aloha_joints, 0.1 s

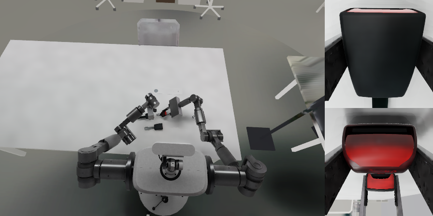R joints 147 -104 -82 -31 30 90 88, 542 37 32, -11 68 -72, -99 -16 0, 50. L joints -124 -103 136 -79 -17 111 28, 520 157 26, 0 1 -100, -98 -20 0, 50. Camera -109 40 1359, 47 1 -88, 5 -100 1
[-2.165, -1.791, 2.368, -1.378, -0.292, 1.942, 0.487, 0.53, 2.569, -1.809, -1.433, -0.540, 0.519, 1.569, 1.528, 0.53]

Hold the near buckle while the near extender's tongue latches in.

[-2.165, -1.791, 2.368, -1.378, -0.292, 1.942, 0.487, 0.41, 2.577, -1.819, -1.434, -0.532, 0.516, 1.568, 1.531, 0.41]
